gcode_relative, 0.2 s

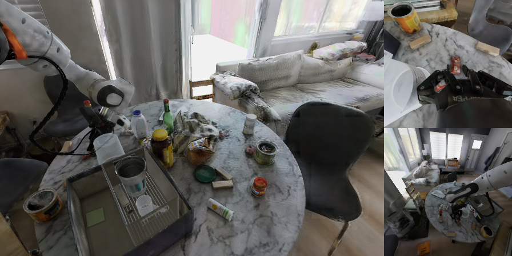R 478 187 19, -64 16 -76, 26 97 -1, 45. Camera 238 -521 584, 66 47 -59, 58 -82 0

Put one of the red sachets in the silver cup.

G91 G1 X-0.1 Y-0.3 Z-3.5 A0.0 B0.0 C0.0 S44.8
